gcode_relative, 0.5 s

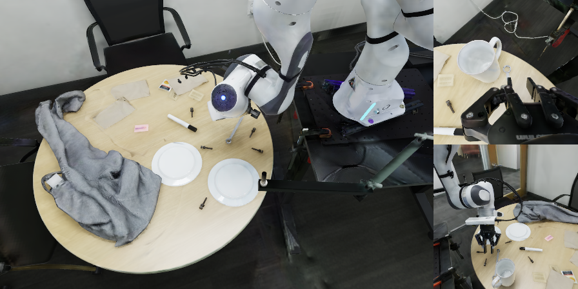R 336 -108 130, -35 -51 -78, -74 66 -11, 35. Camera 546 524 925, -9 -53 -85, -99 16 0

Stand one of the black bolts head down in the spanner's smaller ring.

G91 G1 X-9.1 Y26.7 Z-46.8 A-3.7 B7.5 C3.1 S34.0
